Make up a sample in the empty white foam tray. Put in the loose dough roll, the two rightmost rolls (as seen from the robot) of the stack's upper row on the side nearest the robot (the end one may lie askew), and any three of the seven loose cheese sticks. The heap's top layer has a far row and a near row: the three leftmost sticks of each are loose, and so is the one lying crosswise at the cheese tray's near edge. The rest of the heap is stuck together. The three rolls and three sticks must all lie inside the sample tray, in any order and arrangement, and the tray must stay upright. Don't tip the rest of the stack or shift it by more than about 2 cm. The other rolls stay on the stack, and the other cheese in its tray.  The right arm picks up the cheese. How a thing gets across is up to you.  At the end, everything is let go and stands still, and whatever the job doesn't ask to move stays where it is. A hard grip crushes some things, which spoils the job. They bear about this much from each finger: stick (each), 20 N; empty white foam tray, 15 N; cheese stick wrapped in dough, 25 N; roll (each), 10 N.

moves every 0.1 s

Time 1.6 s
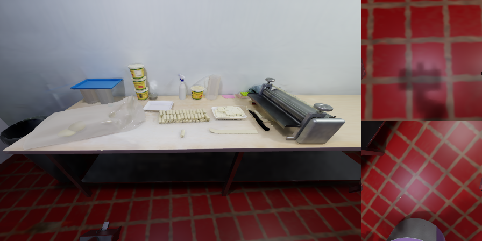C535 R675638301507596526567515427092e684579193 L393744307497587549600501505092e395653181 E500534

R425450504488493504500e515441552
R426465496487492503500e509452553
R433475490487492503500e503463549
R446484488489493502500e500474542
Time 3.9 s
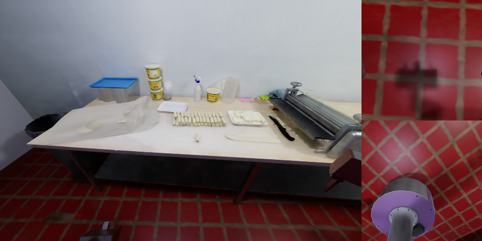C535 R636613294500600500577500436092e689547222 L395739307497587549600501504092e397648181 E500534

B517509521
B517509521
B517509520
B517509521
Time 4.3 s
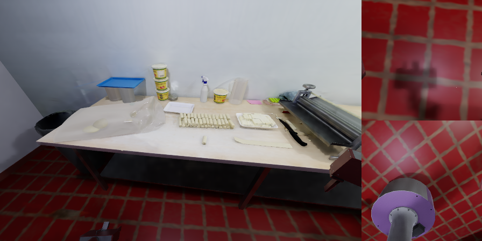C535 R633613295500600500577500436092e687548224 L393739308497587549600501505092e395648182 E500534

B518510521
B518510521
B518510521
B518510521
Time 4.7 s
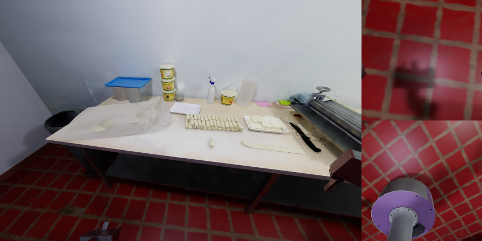C535 R632614292500600500577500436092e686548220 L392740306497587549600501504092e394649180 E500534

B517509521
B517509521
B517509521
B517509521
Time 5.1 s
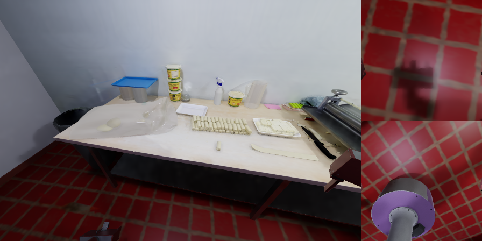C535 R634612297500600500577500436092e688546225 L394737309497587549600501505092e396647183 E500534

B518510520
B518510521
B518510521
B518510521
